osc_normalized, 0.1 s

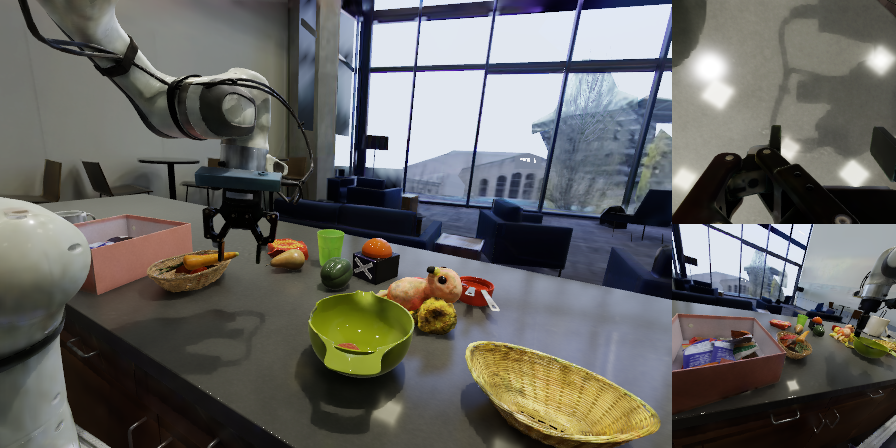R 356 -26 156, -9 1 -100, -49 87 5, 69. Camera -127 -444 382, 89 39 -23, 41 -91 4

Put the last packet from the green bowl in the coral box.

[-0.002, -0.083, 0.000, 0.000, -0.010, 0.015, -0.54]
